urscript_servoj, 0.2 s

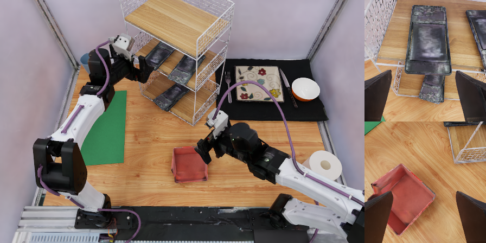R joints 49 58 38 -6 0 1, 224 -53 191, 60 68 -43, 74 -67 -1, 87. L joints -7 91 73 6 25 2, 483 173 289, 82 -53 -19, -53 -84 5, 87. Camera -162 5 971, 51 2 -86, 1 -100 -2
servoj([0.8586, 1.0043, 0.6706, -0.1022, 0.0050, 0.0231]) # right
rq_move(0) # right
servoj([-0.1239, 1.5902, 1.2783, 0.1067, 0.4417, 0.0412]) # left
rq_move(1) # left

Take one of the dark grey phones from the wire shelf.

servoj([0.8809, 0.9842, 0.7043, -0.1279, -0.0107, 0.0077]) # right
servoj([-0.1376, 1.6099, 1.3295, 0.1249, 0.4362, 0.0512]) # left
